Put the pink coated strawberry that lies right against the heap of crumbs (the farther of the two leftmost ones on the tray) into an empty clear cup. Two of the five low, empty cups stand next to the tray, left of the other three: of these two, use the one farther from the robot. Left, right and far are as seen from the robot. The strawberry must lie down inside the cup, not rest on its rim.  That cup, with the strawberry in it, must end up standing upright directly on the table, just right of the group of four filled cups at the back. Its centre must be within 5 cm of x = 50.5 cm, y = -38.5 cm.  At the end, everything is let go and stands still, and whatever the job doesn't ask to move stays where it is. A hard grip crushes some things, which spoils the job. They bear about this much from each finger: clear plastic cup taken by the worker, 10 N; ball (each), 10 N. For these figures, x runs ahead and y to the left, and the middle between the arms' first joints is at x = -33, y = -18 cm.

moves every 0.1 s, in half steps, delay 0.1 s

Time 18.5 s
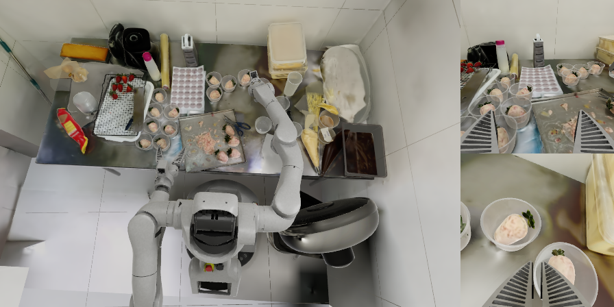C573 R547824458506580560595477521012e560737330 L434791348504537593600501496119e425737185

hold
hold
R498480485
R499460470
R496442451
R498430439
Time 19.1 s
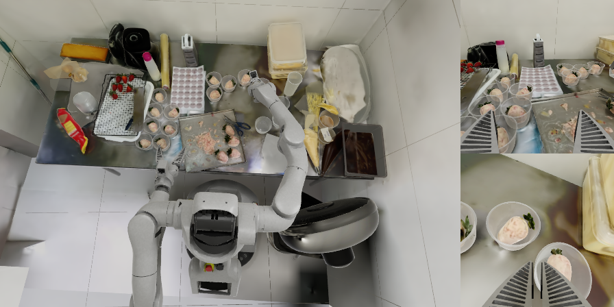C573 R546818455506579561595476521012e567736329 L434791348504537593600501496119e425737185

R499440448
R502458461
R498480479
R497494491e501506498
R495500494e494508500
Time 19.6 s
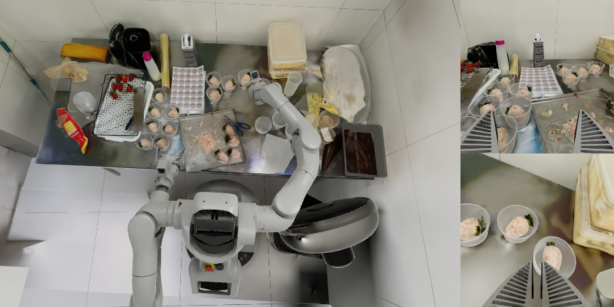C573 R546806446506579561595477521012e579734326 L434791348504537593600501496119e425737185

R497506495
R495502496
R496500499
hold
hold
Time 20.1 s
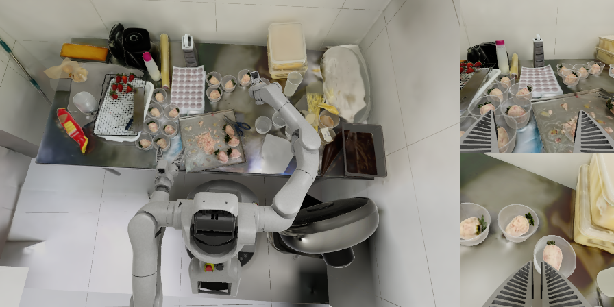C573 R546807446506580560595477521012e579735326 L434791348504537593600501496119e425737185

hold
hold
hold
hold
hold
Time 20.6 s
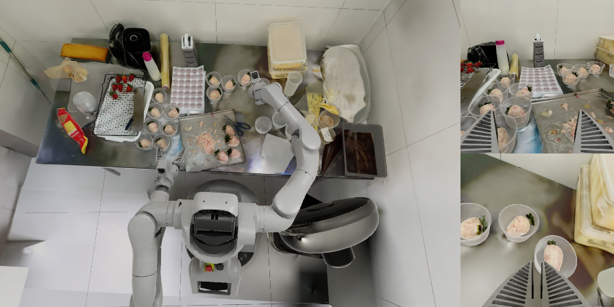C573 R546807446506580560595477521012e579735326 L434791348504537593600501496119e425737185

hold
hold
hold
hold
hold
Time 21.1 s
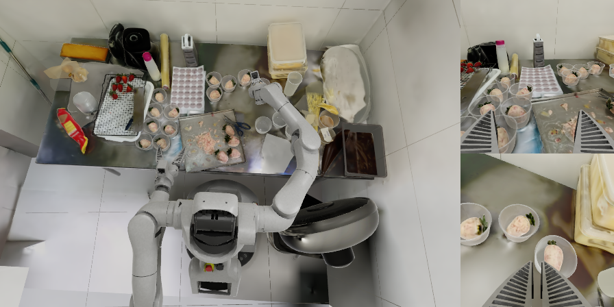C573 R546807446506580560595477521012e579735326 L434791348504537593600501496119e425737185

done
